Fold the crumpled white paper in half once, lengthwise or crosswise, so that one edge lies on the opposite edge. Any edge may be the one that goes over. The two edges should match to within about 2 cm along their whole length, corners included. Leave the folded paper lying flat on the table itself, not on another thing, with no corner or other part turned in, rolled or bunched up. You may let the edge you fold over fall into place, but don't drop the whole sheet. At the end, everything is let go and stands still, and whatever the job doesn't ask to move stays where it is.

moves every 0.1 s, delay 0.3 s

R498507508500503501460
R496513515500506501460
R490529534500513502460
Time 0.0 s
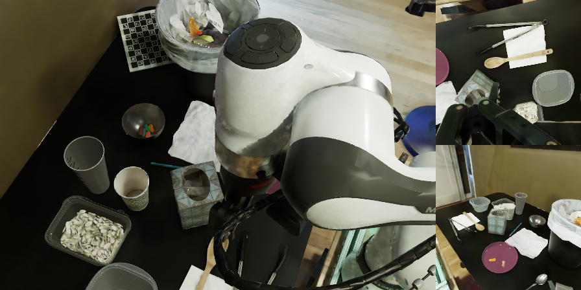C559 R511668317499600494443495418089e628614303

R485542551500520503460
R483554565501525504463
R482560571501527504473
R483561572501528504483
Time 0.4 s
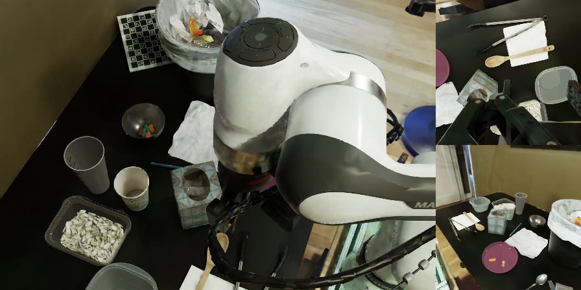C559 R509672321498600494439494421060e627614303

R483561571501529504493
R483560571501529504500
R482560571501529504500
R482560571501528503500
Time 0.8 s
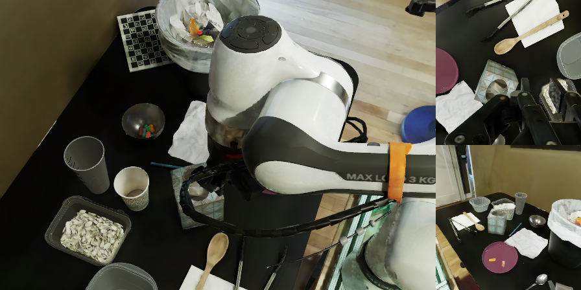C559 R503689341492600495421490440028e620611302

R481560571501528503500
R481560571500528503500
R480561571500528503500
R480561572500528503500
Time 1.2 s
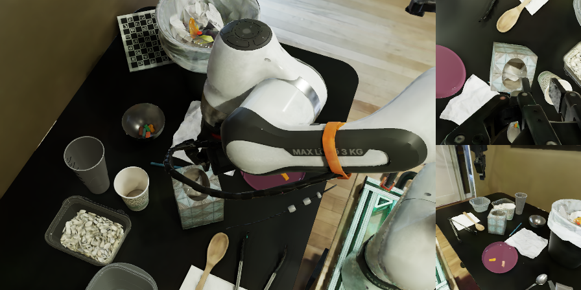C559 R498706362485599499408486464028e607606306

R478561573500529503500
R476560574499528503500
R474560574499528504500
R474561575499528504500
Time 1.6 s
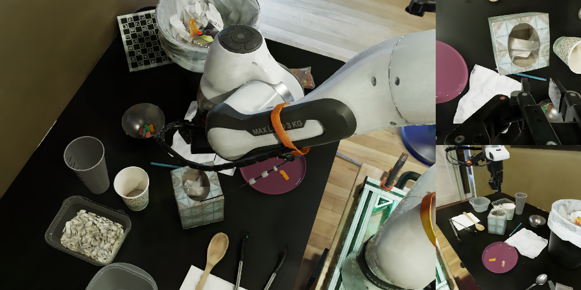C559 R493724382481598504402482491028e589603319

R474562575499528504500
R476557569500525503500
R477551562500523503500
R480539548500518503500
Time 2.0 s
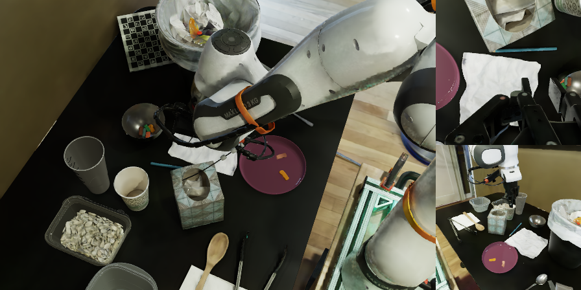C559 R488741402479597509404478518028e572606338

R483527536500513502500
R487514522500508502500
R491505513501505501500
R494499507501503501500
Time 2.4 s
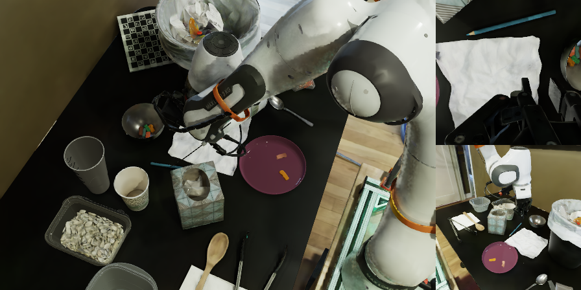C559 R483756418479597513411476539028e559615353

R497497504
R498497503
R498498503
R499499502
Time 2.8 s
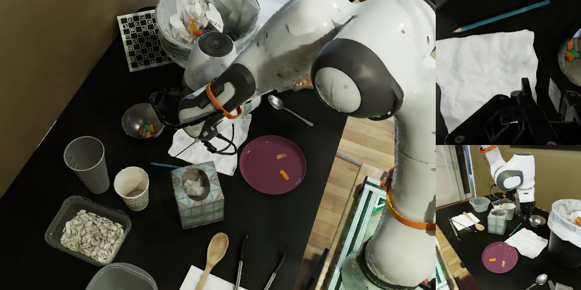C559 R481759422479597514413475542028e556618357

hold
hold
hold
hold
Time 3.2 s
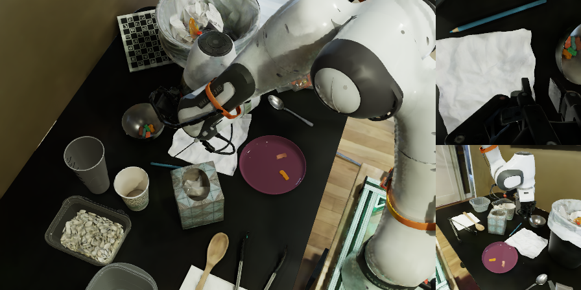C559 R481758422478597515414474543028e556618356

R497507504
R494513508
R488529517
R482543525
R479555529
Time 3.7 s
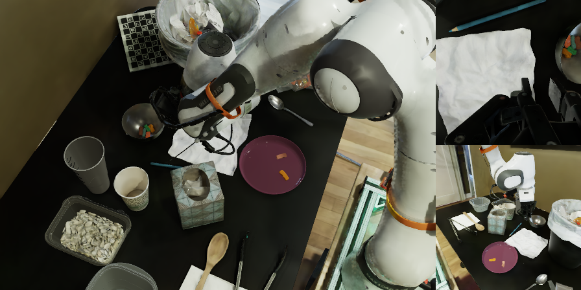C559 R480758423479597515414474543028e555619357

R478563530
R481561526
R485556521
R489543515
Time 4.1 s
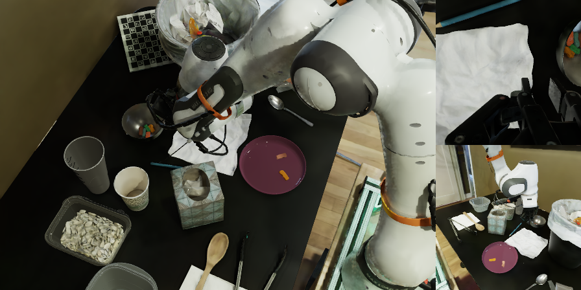C559 R477768428479597515414474544028e549626363

R492531511
R495520507
R497514505
R498508504
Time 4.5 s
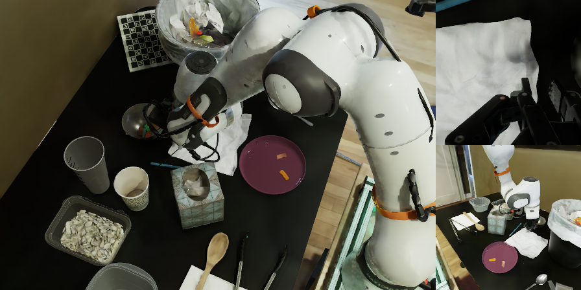C559 R473784432479597515414475545028e542639370

R499505503
R500502503
R500502502
R501503501
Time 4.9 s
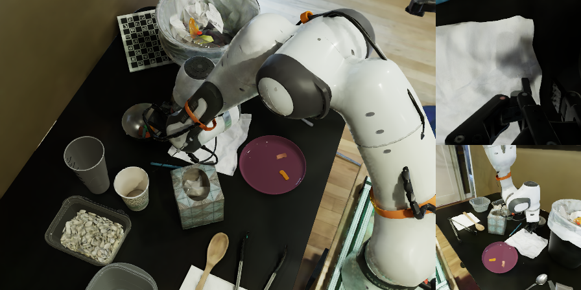C559 R472788433479597515414474545028e540643372

R501503501
R501502501
R501502501
R501502501
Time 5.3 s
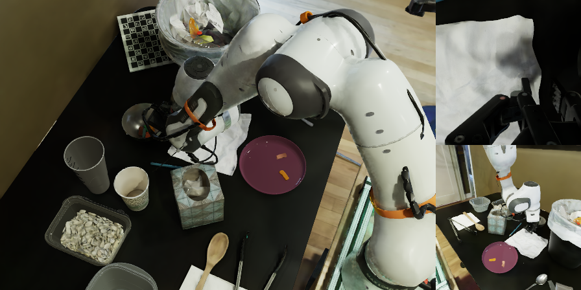C559 R472788434479597515414474544028e540643372

R500502500
R500502499
R500502499
hold
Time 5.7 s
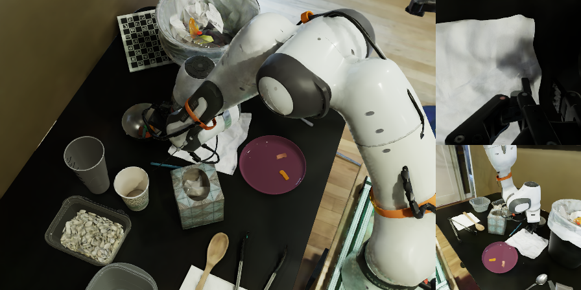C559 R472788434479597515413474543028e541643373

hold
hold
hold
R500502499500500500472
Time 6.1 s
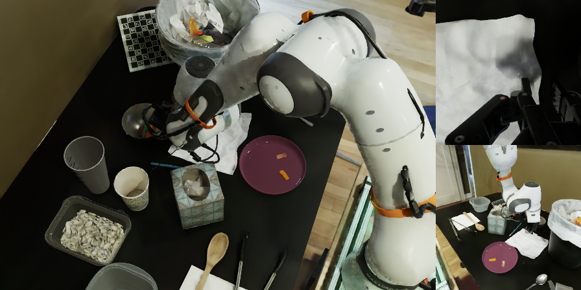C559 R472789434478597515414474543028e541643373

R500502499500500500472
R500502499500500500475
R499502499500500500486
R500501498500500500492
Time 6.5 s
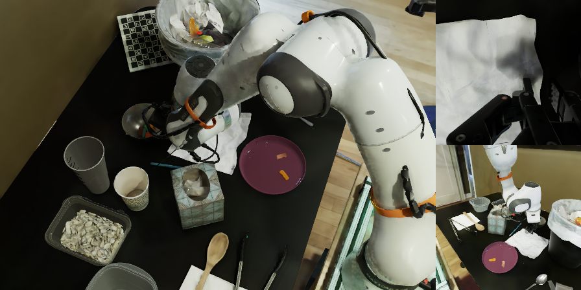C559 R472789434478597515414474543025e541643373

R500501498500500500492
R500495498499500499492
R501489498
R502473498498500497492
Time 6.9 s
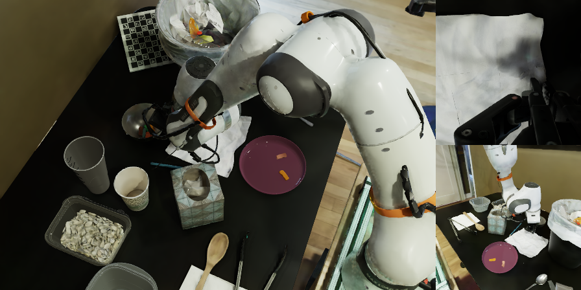C559 R472789434478596515414474543008e541643373

R503457498497500495492
R506437494494500489492
R510421491492500483492
R524422486494499485492
R538430483496499488492
R551454482500498495492
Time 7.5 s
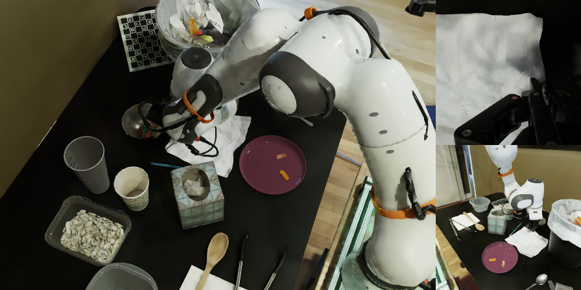C559 R473783434483598511412480543008e542639370

R560474481502497500492
R553486482504496503492
R542489484504496505492
R527488486503498505492
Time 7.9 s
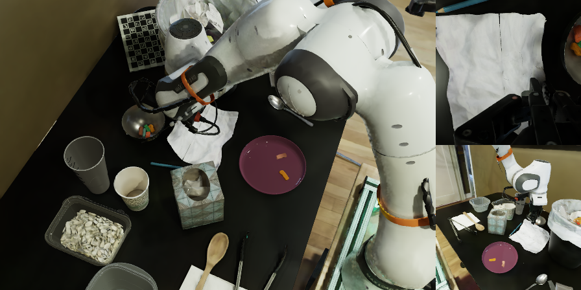C559 R478767432491599506410489541008e546629363

R516485488502499503492
R509483491
R506482493
R505483495
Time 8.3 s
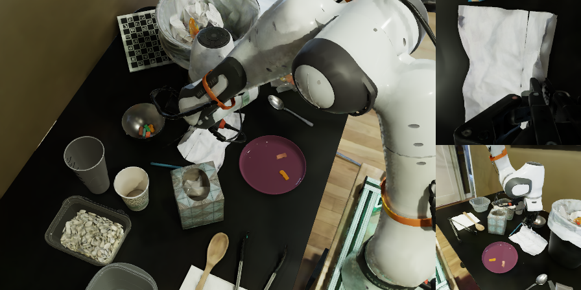C559 R489768429488599509409486538008e552624362

R506484495
R505485496
R504488497
R503493499
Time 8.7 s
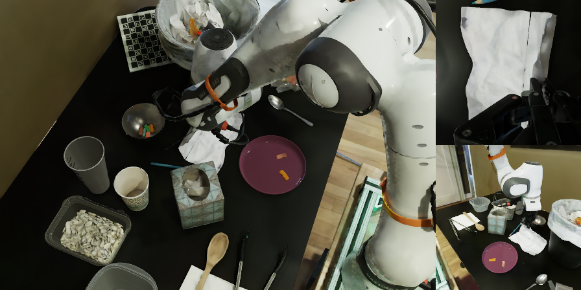C559 R489767428487599509409485537008e553623361

R502498500
R501502501
R500503502
R499503502
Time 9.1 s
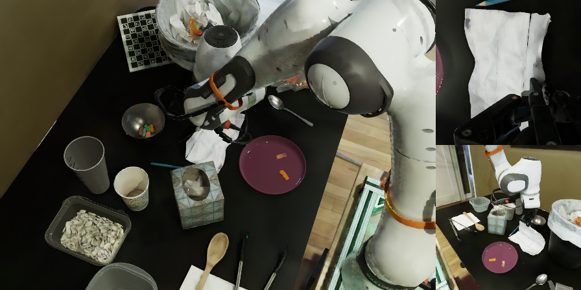C559 R491763427486599510409484537008e555620359

R498503503
R498503502
R498503502
R498503502
R498503502
R498502503
R498501503
R497501503
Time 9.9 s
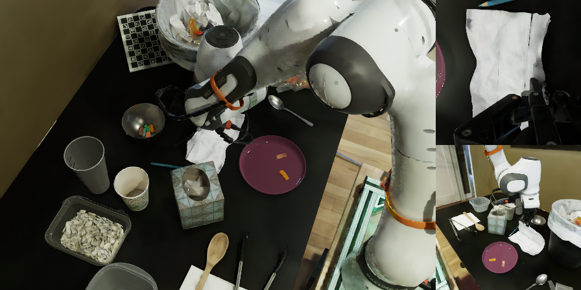C559 R491763426487599510409484537008e555620359

R498500502
hold
hold
hold
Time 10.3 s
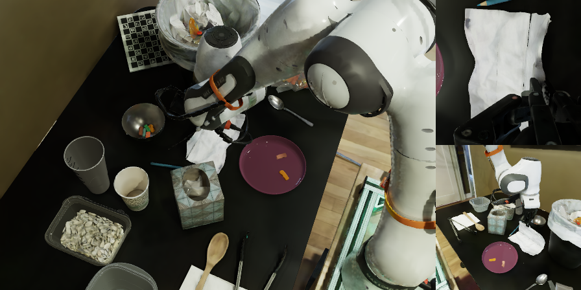C559 R491764427487599510409484537008e555620359

hold
R505501498500499501492
R509503496500499502492
R521509492501497504492
R531514486502495505492
R539521482501494505492
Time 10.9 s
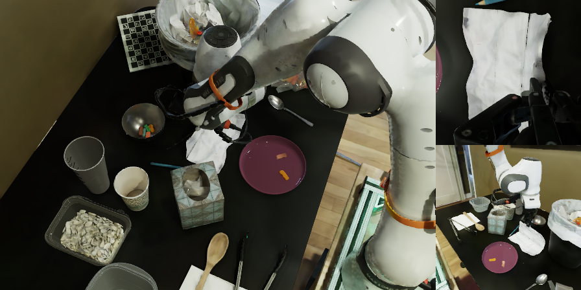C559 R491764427486599510409484537008e555621360

R542525479501493504492
R538525480501495502492
R532523482501496501492
R522516485
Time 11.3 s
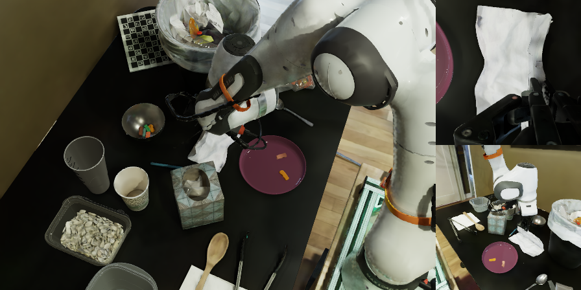C559 R498769426482598510408479534008e558621363

R514511488
R508504491
R505500493
R503498494
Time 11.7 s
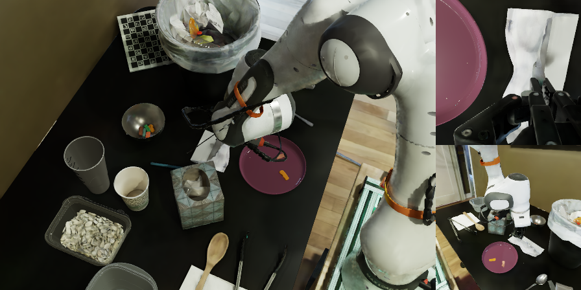C559 R507776422481598510407479531008e561622367

R503498495
R503498495
R503498495
R503498496
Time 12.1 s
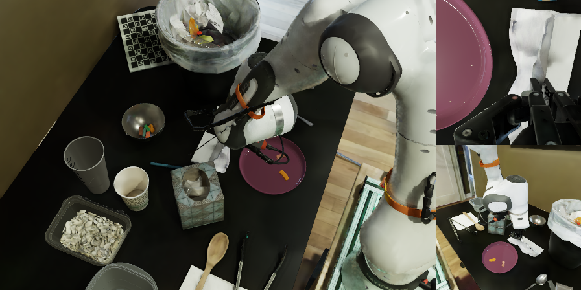C559 R508777422481598510407479530008e562623368

R503498497
R502497498
R501497499
R500496500
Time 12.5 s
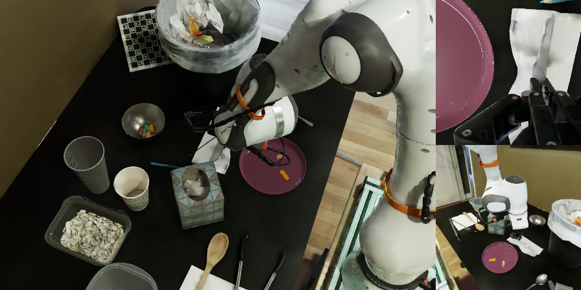C559 R509777421480597510407478530008e562623368

R500496500
R500497500
hold
hold
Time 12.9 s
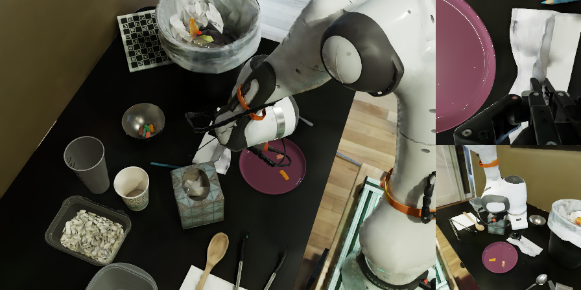C559 R509777420480597510407478529008e562623368

hold
hold
R500501499499500500532
R501501499499500500532
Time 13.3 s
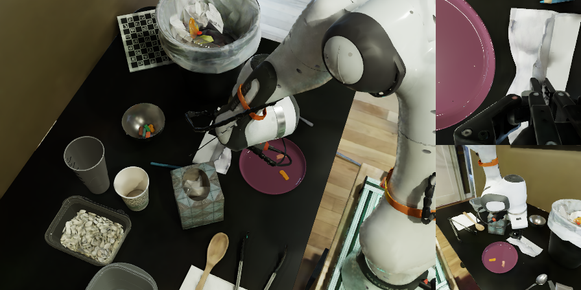C559 R509776421480597511407478529008e562622368

R501501499499500500530
R502501499499500500521
R503495497499500500511
R504489495
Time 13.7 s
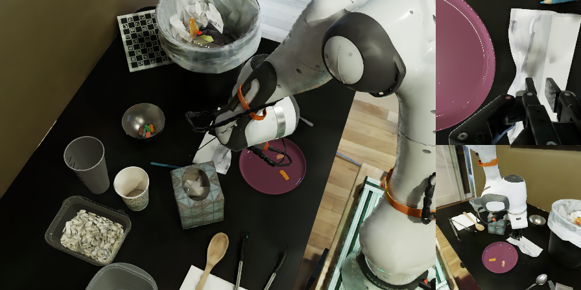C559 R509776420480597511407478530024e563622368

R506471489
R508456484
R507439477
R507428473
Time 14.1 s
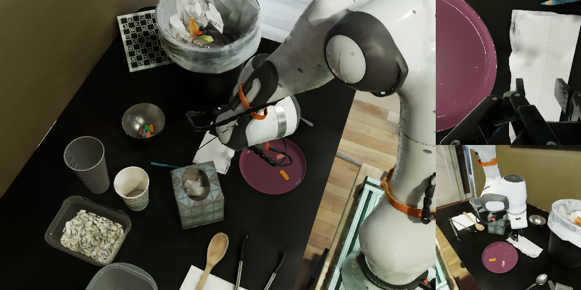C559 R509776420480597510407478530040e564621366

R506436474
R505447478
R505468485
R503484490
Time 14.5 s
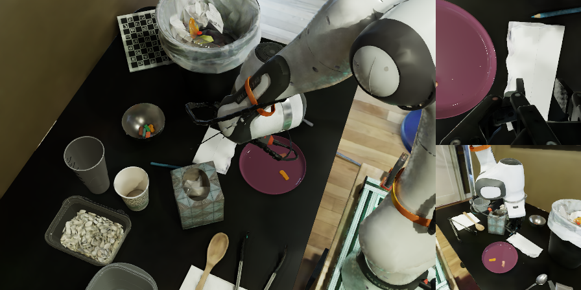C559 R510761415479597509407478529040e569612355

R501495495
R498500497
R496500499
R495499500
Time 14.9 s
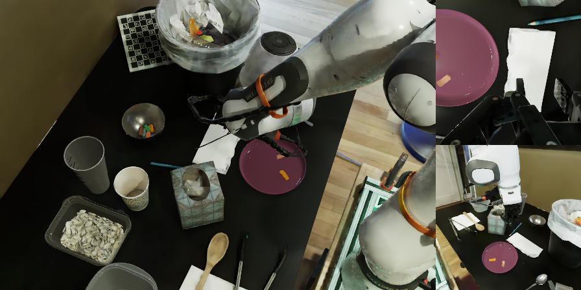C559 R512750411480597510407478528040e575606342

R495499500
R496499501
R497499502
R498499503
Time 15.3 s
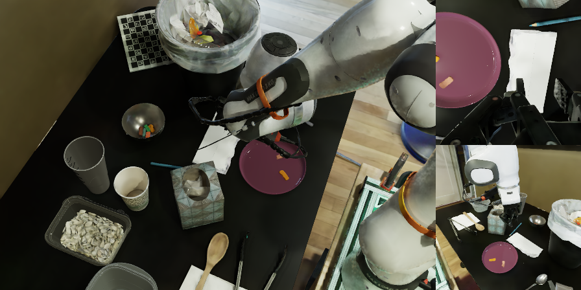C559 R512751410480598510407478529040e575606342

R499499503
R499500503
R500500502
hold
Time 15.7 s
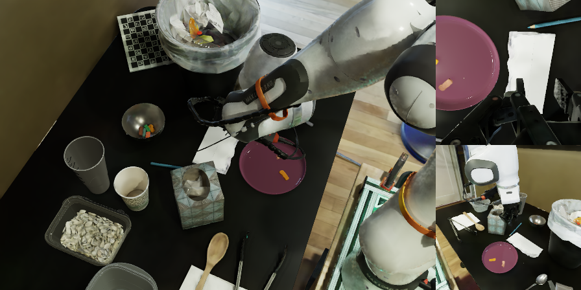C559 R511750410480597510407478530040e575606342

hold
hold
hold
hold
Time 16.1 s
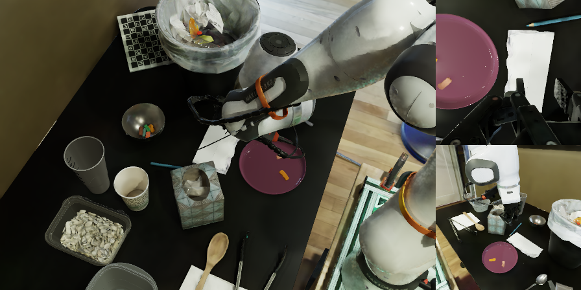C559 R511750410480597510407478530040e575606342

hold
hold
hold
hold
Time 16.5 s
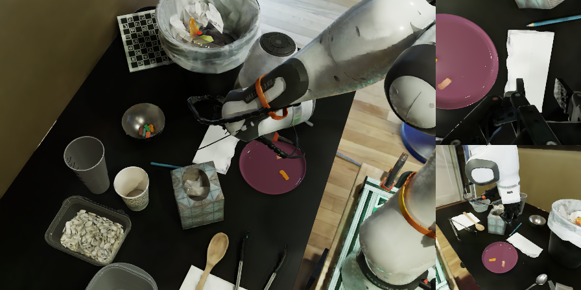C559 R511750410480597510407478530040e575606342

hold
hold
hold
hold
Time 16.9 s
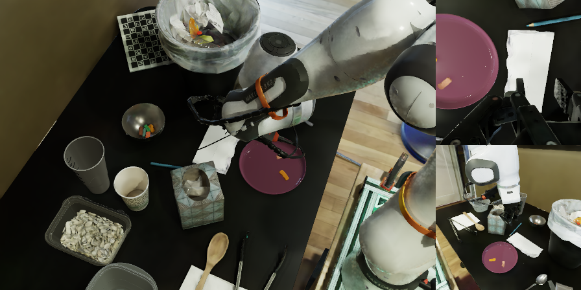C559 R511750410480597510407478530040e575606342

hold
hold
hold
hold
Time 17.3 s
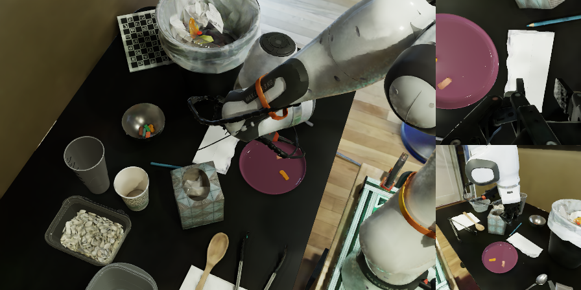C559 R511750410480597510407478530040e575606342

done
